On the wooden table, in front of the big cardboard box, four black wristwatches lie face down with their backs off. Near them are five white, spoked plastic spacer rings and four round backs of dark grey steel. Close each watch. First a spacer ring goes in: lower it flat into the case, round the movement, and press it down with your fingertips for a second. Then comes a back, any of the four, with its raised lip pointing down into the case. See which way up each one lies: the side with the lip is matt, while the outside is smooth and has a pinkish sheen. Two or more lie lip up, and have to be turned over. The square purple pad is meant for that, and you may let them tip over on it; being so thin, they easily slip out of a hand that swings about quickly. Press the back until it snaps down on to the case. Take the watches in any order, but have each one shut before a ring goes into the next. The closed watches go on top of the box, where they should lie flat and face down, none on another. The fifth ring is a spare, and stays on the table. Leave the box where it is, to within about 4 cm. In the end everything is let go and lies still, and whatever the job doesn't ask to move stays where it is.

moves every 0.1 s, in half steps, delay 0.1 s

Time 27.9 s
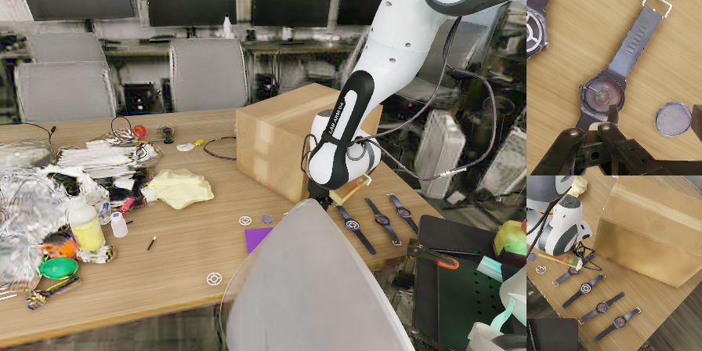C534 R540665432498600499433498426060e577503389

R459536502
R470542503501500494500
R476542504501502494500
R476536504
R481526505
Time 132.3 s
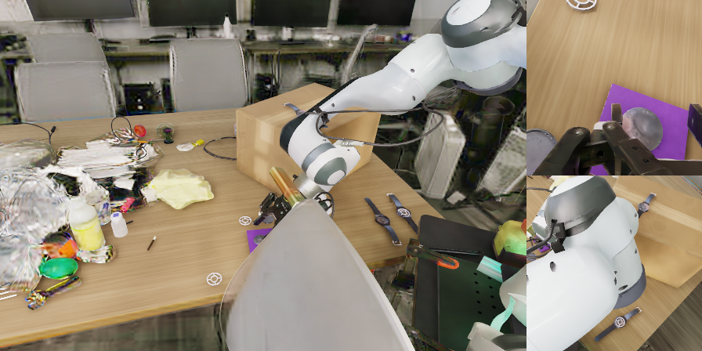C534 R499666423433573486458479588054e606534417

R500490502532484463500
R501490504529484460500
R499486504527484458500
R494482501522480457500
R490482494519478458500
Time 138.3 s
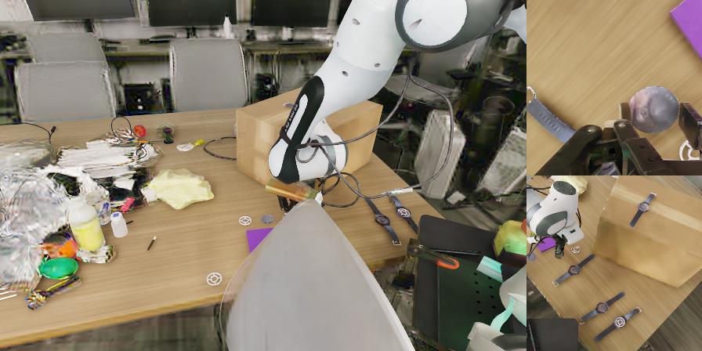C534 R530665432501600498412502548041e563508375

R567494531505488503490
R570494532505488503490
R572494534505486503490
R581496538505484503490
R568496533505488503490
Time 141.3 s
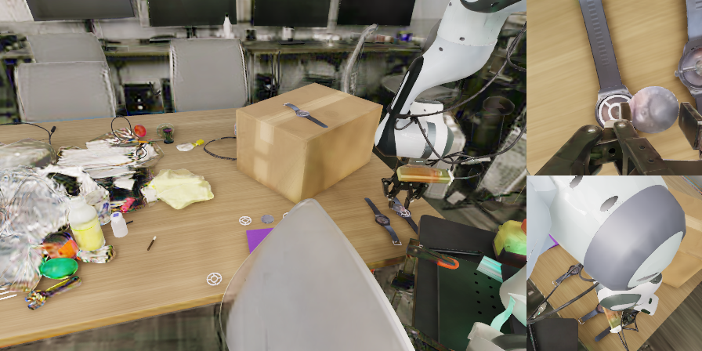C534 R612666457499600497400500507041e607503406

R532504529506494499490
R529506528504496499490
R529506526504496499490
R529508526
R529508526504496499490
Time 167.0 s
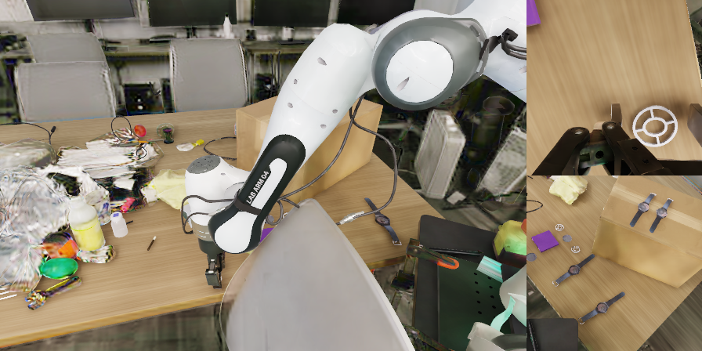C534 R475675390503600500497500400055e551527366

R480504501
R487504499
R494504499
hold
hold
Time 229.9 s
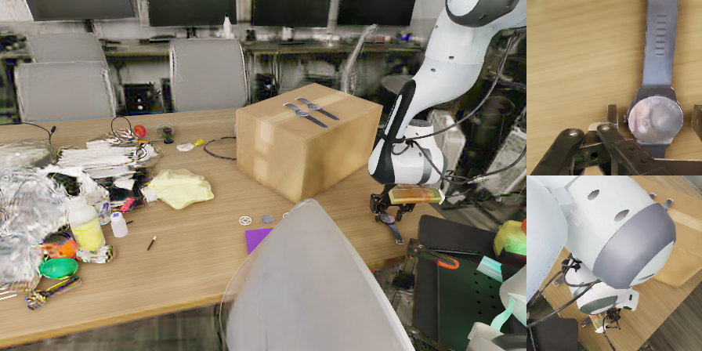C534 R604676450500600505400501494060e605510409

R500496500
R498496500
R498496500
R498496500
R498496500
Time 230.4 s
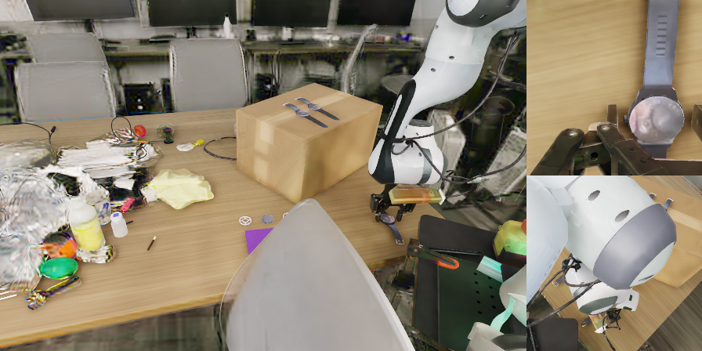C534 R604675451500600506400500494060e605510409

hold
hold
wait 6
R500500500498500500460
R500500500498500500460
R500500500498500500460
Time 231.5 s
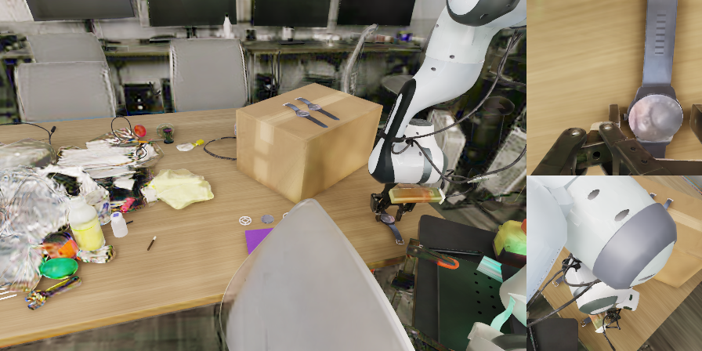C534 R604675451500600506400500494058e605509409

R500500500498500500460
R500500500498500500460
R500500500498500500460
R500500502500500500460
hold
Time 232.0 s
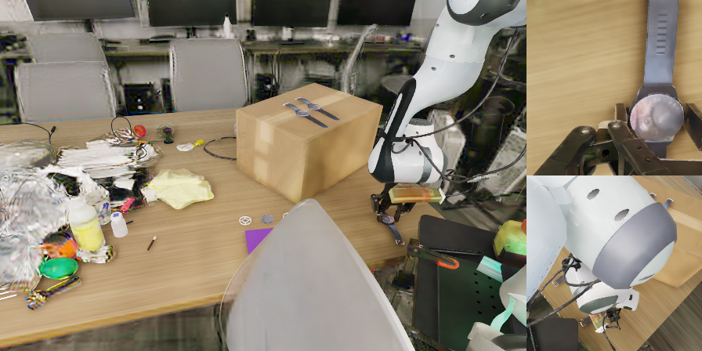C534 R603675450500600505400500494048e605509409

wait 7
R502488501
R502474500
R500448500
R501424496
R493388496498494499490
R485360498498490499490
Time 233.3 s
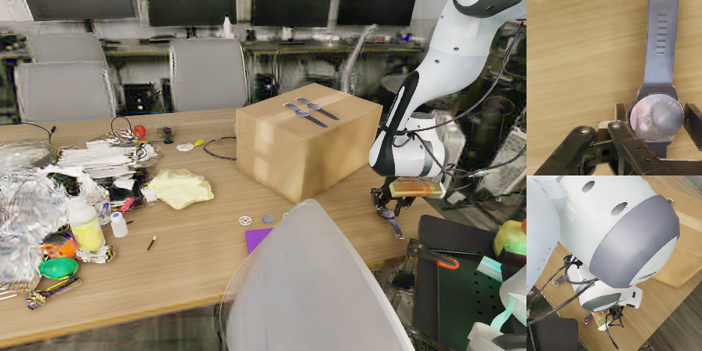C534 R603669453499600506400500494048e605504406

R475338498498484499490
R468328497498482499490
R468326494498480499490
R472328495500480498490
R465336500500482498490
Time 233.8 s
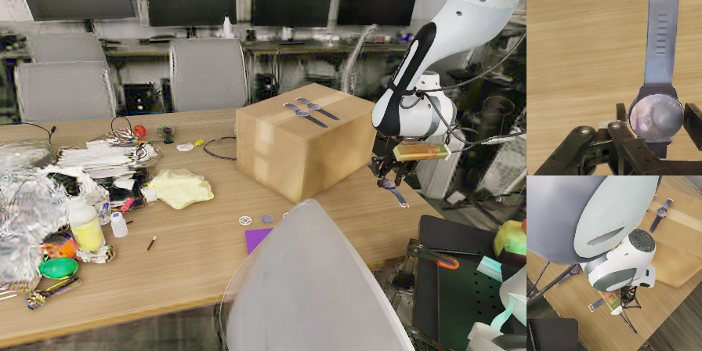C534 R599645456499600505401499485048e604486392

R458342506500482498490
R439356519500484498490
R426368535500484498490
R421398546501486498490
R422426552501488496490
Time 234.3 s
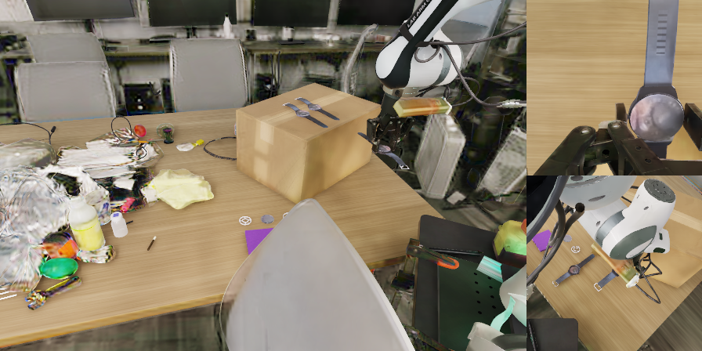C534 R587614460496600504404498471048e610472373

R427450553502490493490
R445472544501494494490
R440484550502494493490
R435494555502494493490
R423498564502492491490
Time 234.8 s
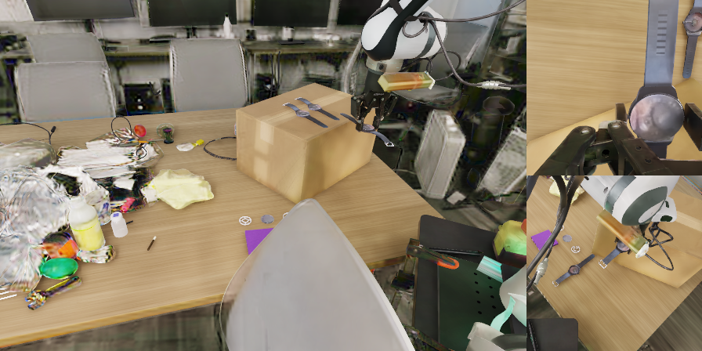C534 R575602467495600504407497464048e609472372

R433504556500494492490
R430510560500494492490
R427514563501492494490
R418514568502492493490
R430516558502494493490
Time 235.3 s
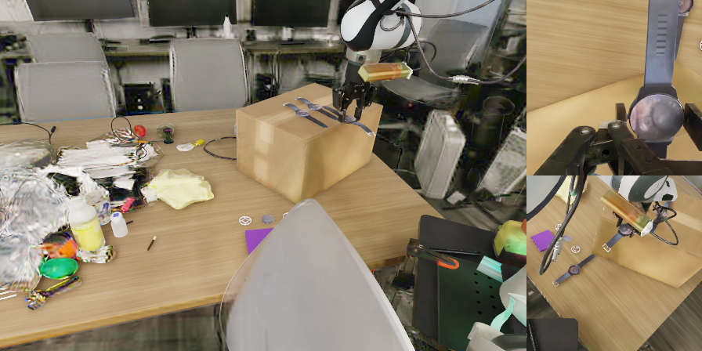C534 R563599475495600504409497459048e604475377

R428520559501492494490
R425520562501492494490
R416520568501492494490
R428522559502492493490e445560544
R427524561502492493490e444566547
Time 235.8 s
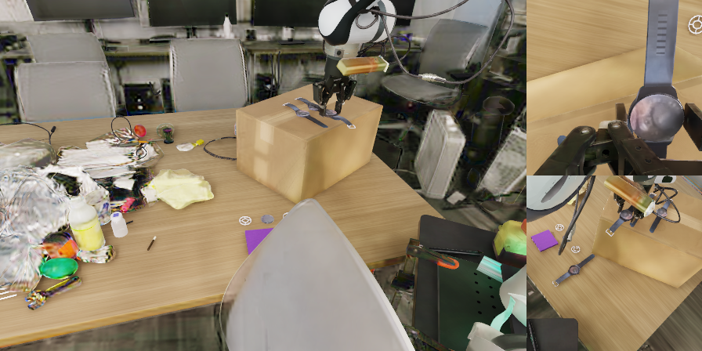C534 R550598483495600504411497454048e598482383

R423526562501490496490
R413524567501490496490
R428524559501492496490
R422528558501492496490
R416532560501490498490
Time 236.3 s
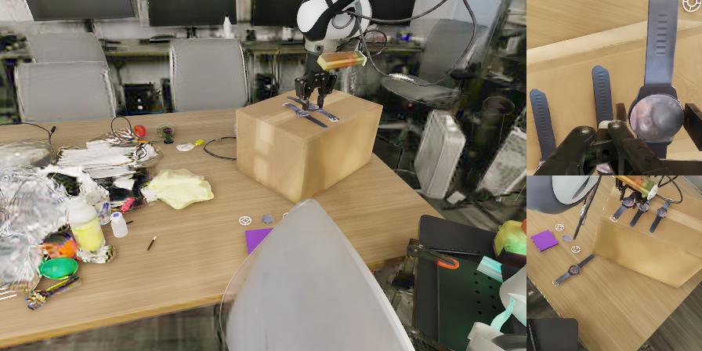C534 R538598491496600504414499449048e591491389

R410534561500490498490
R420536553500490498490
R439554544500494498490
R457568533
R467574527
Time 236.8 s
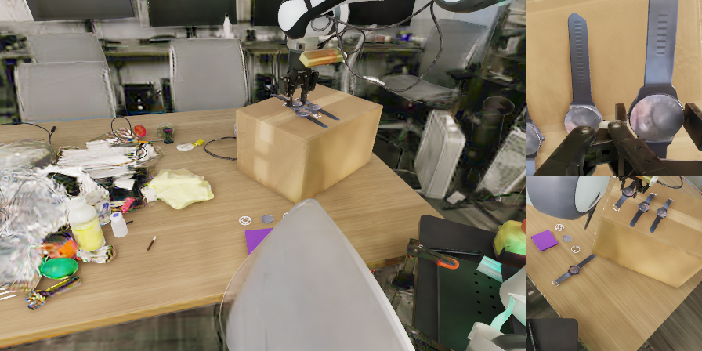C534 R527599498497600504417499444048e586502395

R474572519
R479558515
R482550513
R486546510
R487546507
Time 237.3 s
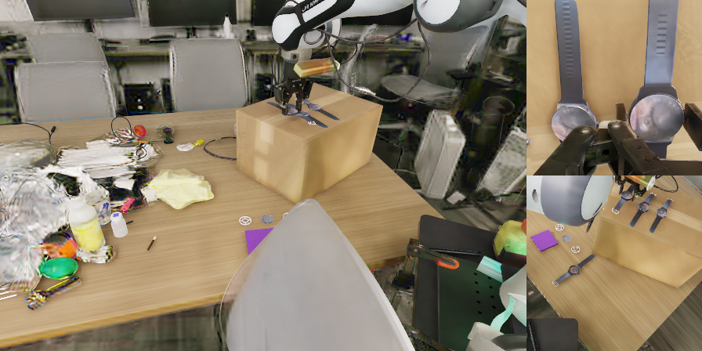C534 R524606500497600503418500443048e583509398

R489546505
R489546505
R489548507
R487542507
R488538509
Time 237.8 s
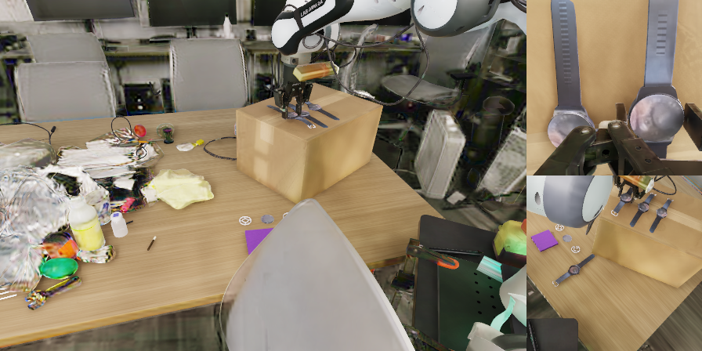C534 R524609500498600502417500444048e583510399

R486534510
R486532510
R488528509
R491520506
R495510503
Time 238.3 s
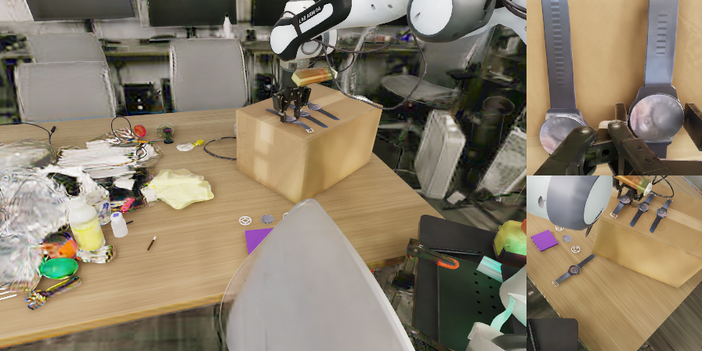C534 R523613501497600503418499443048e582513400

hold
hold
hold
hold
hold
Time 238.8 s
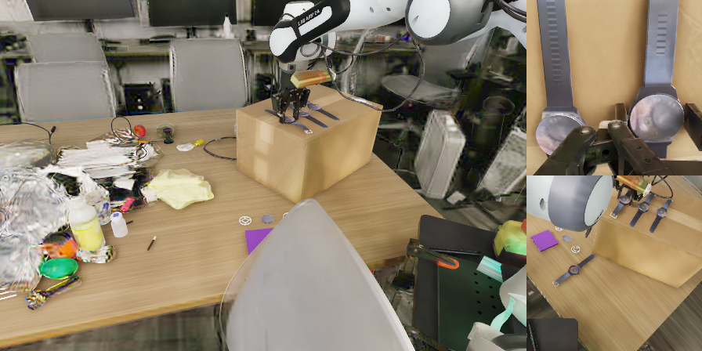C534 R523614501497600503417499444048e582514400

hold
R501500498500500500514
R501500498500500500512
R501498498500500500512
R504496499500500500507
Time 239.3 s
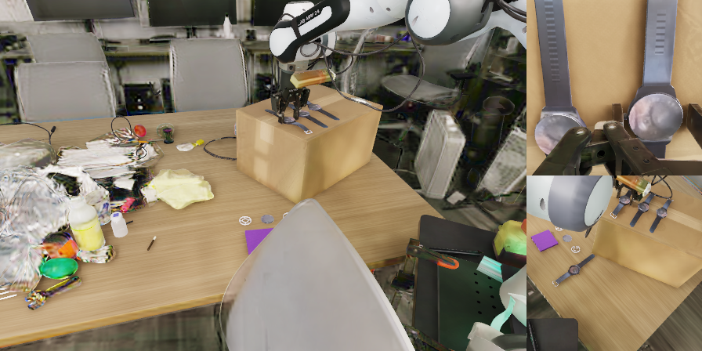C534 R522614501497600504417499444057e582514400

R504484499
R504472499
R503458497
R505448495
R498436476497500497494
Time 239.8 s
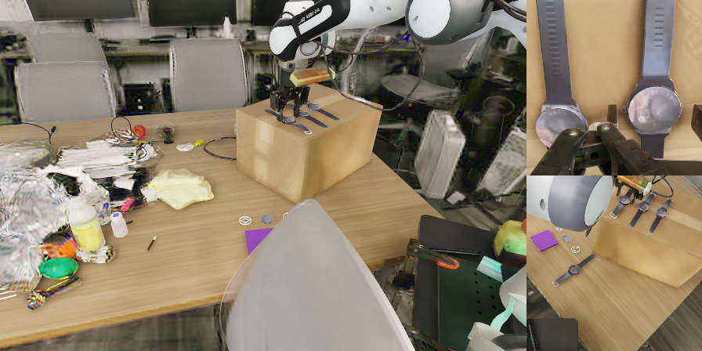C534 R522612502496600505417499444060e582513400

R491430457497500497494
R478444429495500495500
R471460406494498493500
R467478391494498491500
R484486409496500491500
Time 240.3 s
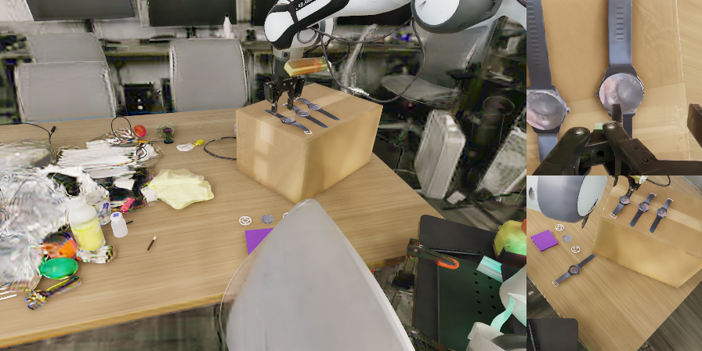C534 R515604497494600505417498444054e581508396

R489490412496500493500
R490492416498500492500
R484492411501500494500
R490490424501500494500
R487502423501500494500
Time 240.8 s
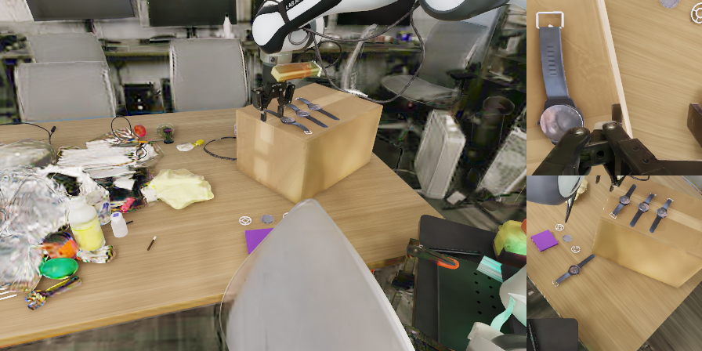C534 R507605482495600502417497444054e578503390

R487512423501500494500
R484524419502500493500
R492518432502498493500
R493530438502498493500
R494538442
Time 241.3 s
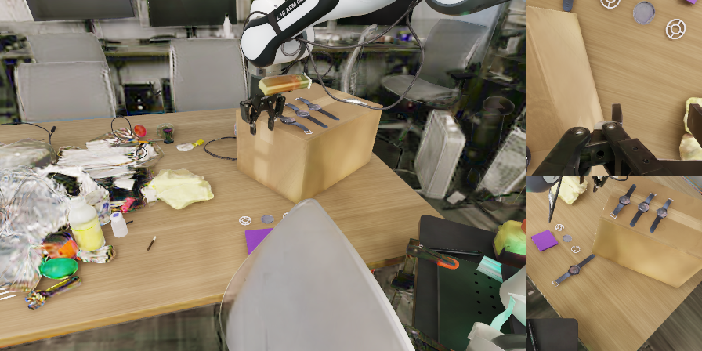C534 R500610470496600501417498444054e576501386

R494550442
R497542455
R497554462
R496564466
R494576467503500495500
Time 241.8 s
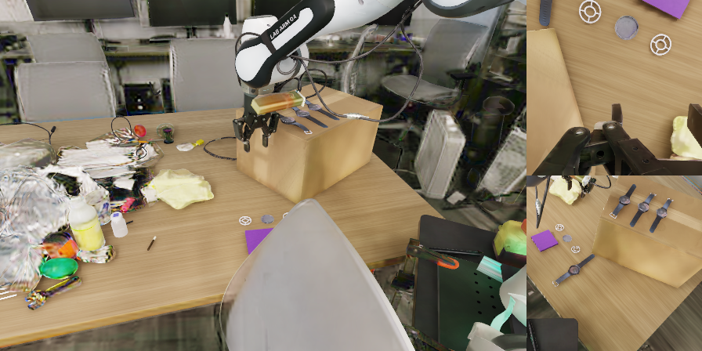C534 R496619460497600500417497445054e573502384

R496564474
R497568478
R495572481501500496500
R495580479
R494566485
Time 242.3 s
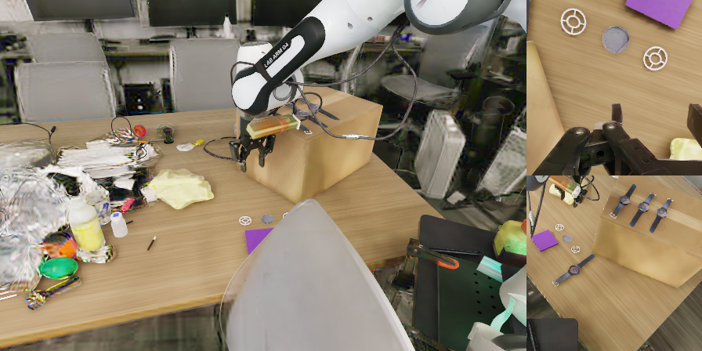C534 R494634454497600500416498445054e569508384

R490570486
R486572487
R484582485503498495500
R485568489
R485572489
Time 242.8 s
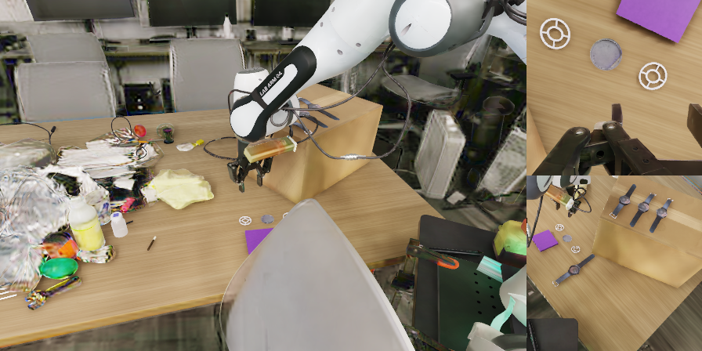C534 R493648450498600499416498445054e566516385

R484576492
R483580490501500498500
R486570493
R487566497
R490556502
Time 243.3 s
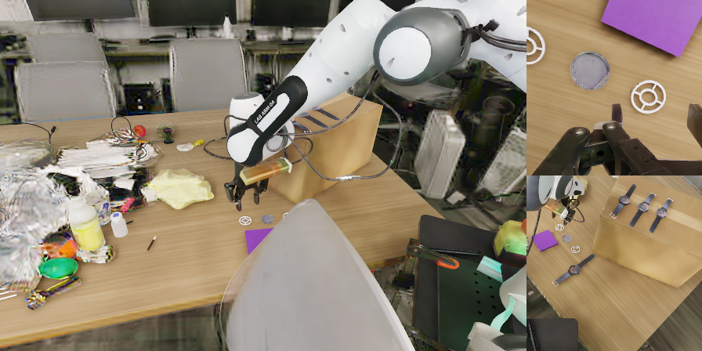C534 R491662446499600499416499445054e562526386

R491548504
R493542504
R493534504
R493528504
R493522504
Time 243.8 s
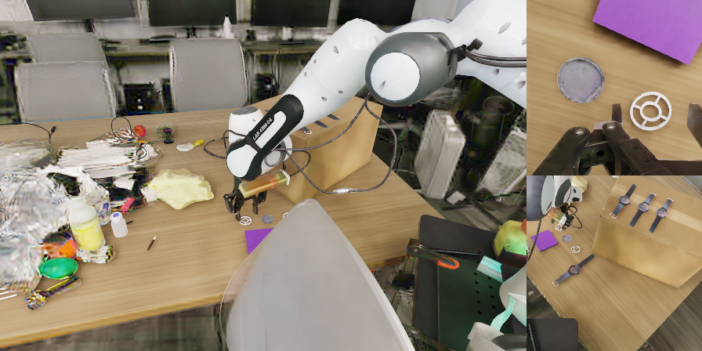C534 R490671446499600499416499445054e561533386

R495520503
R497516503
R497516503
R497516503
R497512503
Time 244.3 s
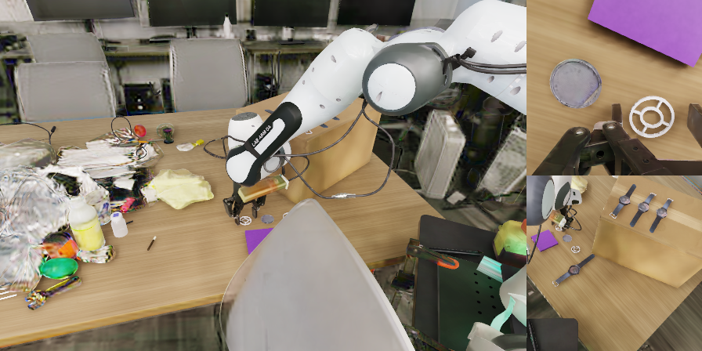C534 R490674446499600499416499445054e561537387

R499508502
R499504504
hold
hold
hold
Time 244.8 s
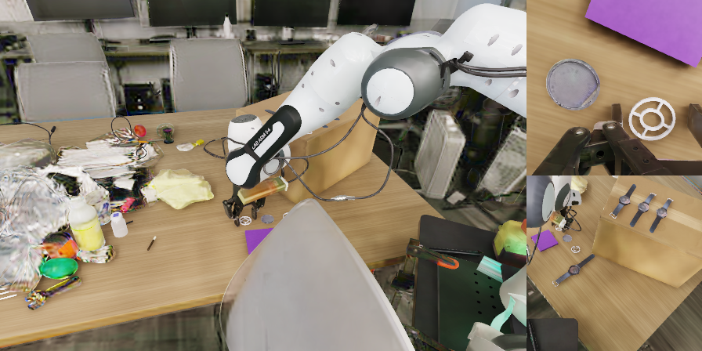C534 R489676446499600499416499445054e560539387

hold
hold
hold
hold
hold
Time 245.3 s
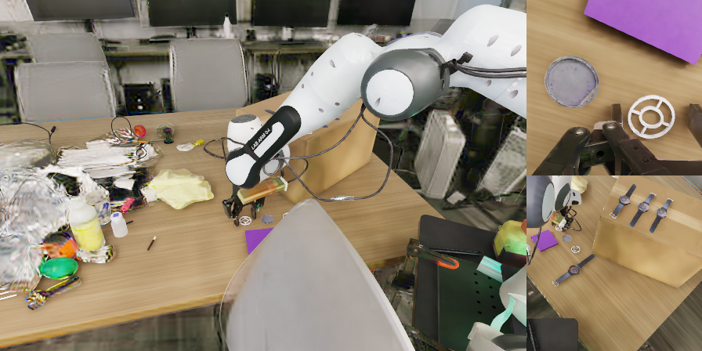C534 R489676446499600500416499445054e560539386

hold
hold
hold
hold
hold
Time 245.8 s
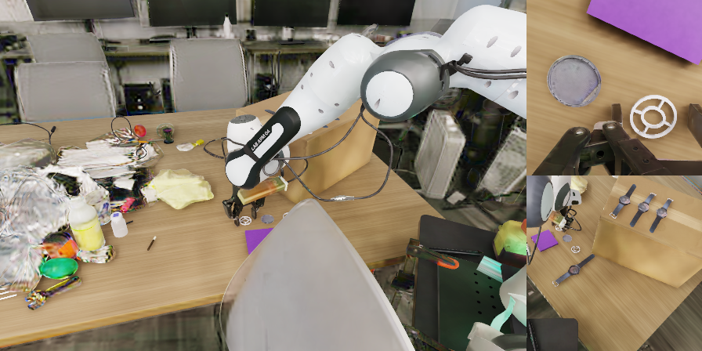C534 R489676446500600500417500445054e560539386

R500498498500500498460
R500498498500500498460
R500498498500500500460
R497502495498500500460
R498504492499500502464
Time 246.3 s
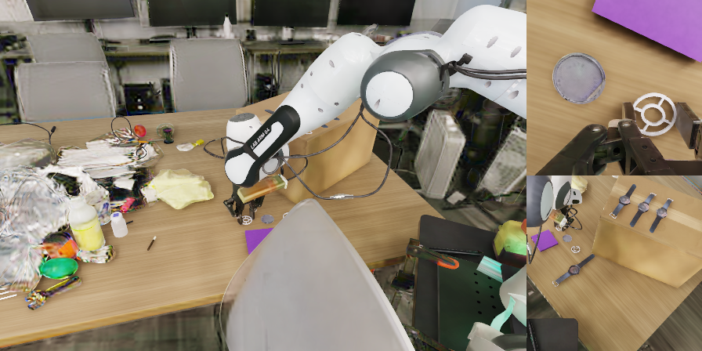C534 R490675447501600500417501445036e560539386

R498504492499500502464
R498492492499500502464
R498480492
R500458492
R504436493
R535430483
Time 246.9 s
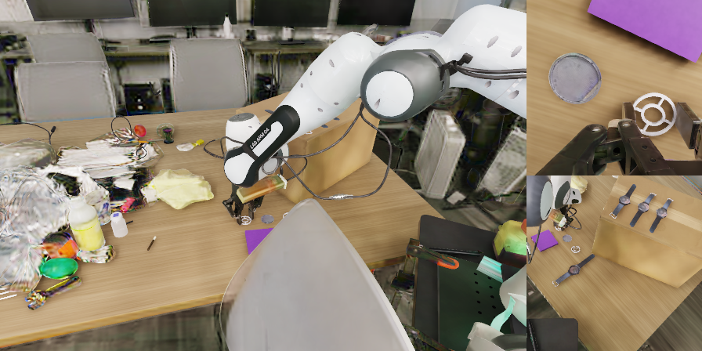C534 R489674447500600500417500445036e560538386

R566432474498502500490
R577442471
R592456465500502500490
R602466463500502500490
R610472461
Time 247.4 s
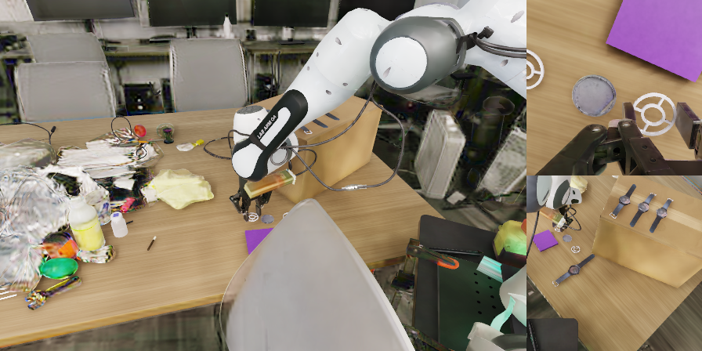C534 R495669443501600499416500446036e561528385

R614472460500502502490
R614470462
R612468462501502504490
R614466468
R613466472501502504490
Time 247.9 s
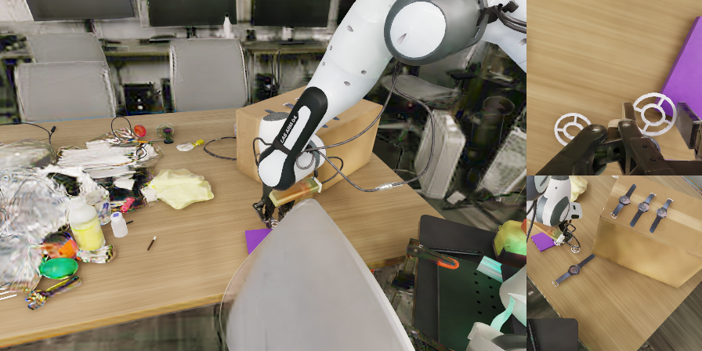C534 R514670436502600500414501449036e565516385

R610468477
R606468496
R602470512499500504490
R593470525
R565470523
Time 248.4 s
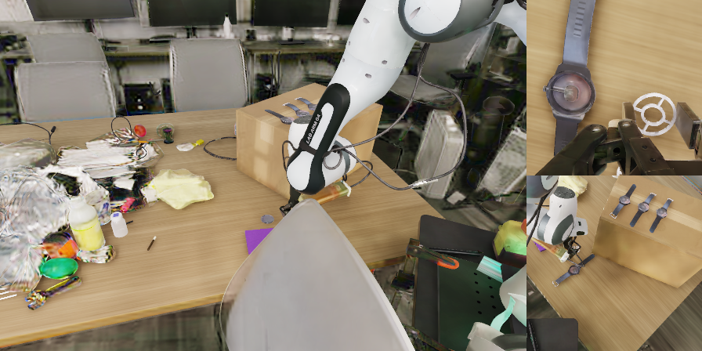C534 R533670434503600499413502451036e570510387

R546472526501500506490
R529474528501498506490
R521476528501498506490
R519476528501498506490
R517478529501498506490
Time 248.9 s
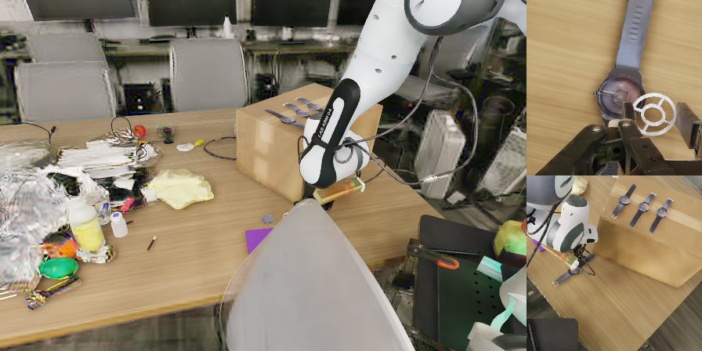C534 R542670439503600499412502453036e574509390

R513478528501496506490
R509478527501496506490
R506478525501496506490
R506478525501496506490
R506480525501498506490
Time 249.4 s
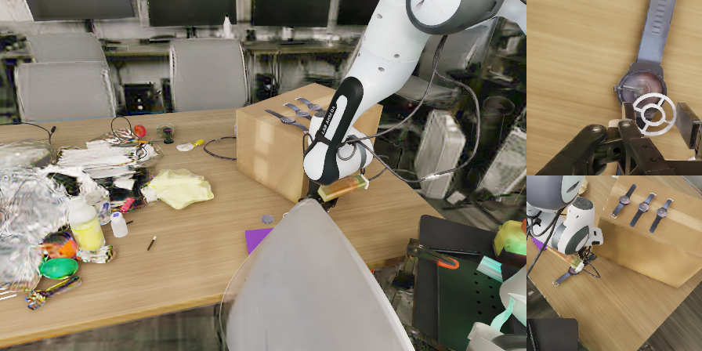C534 R546669443503600499412502453036e576509392

R503480520501496506490
R500480516501496506490
R495482512501496506490
R494482510501496506490
R494482510501496506490
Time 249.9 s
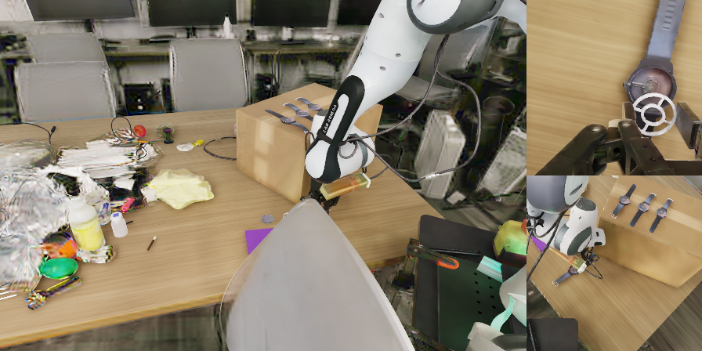C534 R547669444502600499411502454036e577509393

R496482509
R499484506
R500490502
R503496497
R504500493
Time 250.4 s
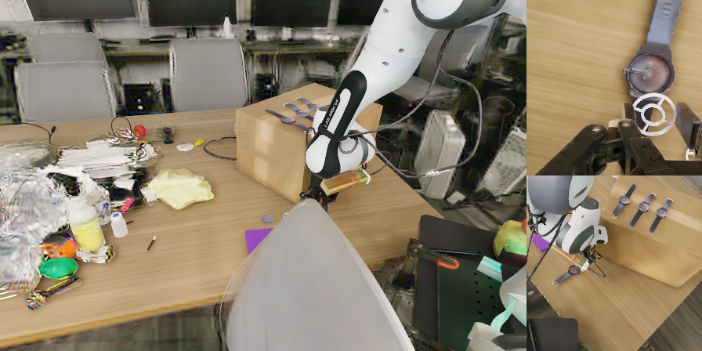C534 R546667446500600500412500452036e579507394

R504502493
R503500495
hold
hold
hold
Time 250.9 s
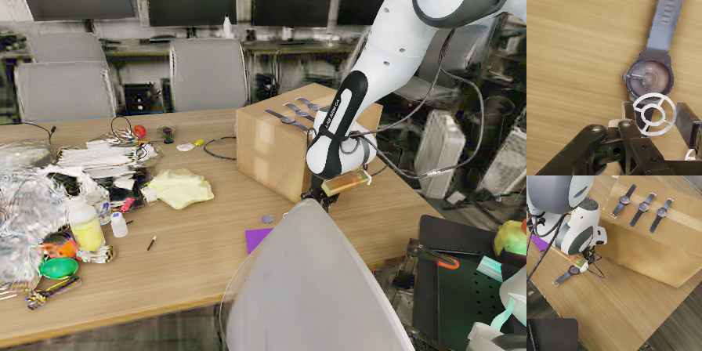C534 R546667445500600500412500452036e579507394

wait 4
R506508490
R510514481
R513516476
R512518474
R509516477
R505514480
R503512487
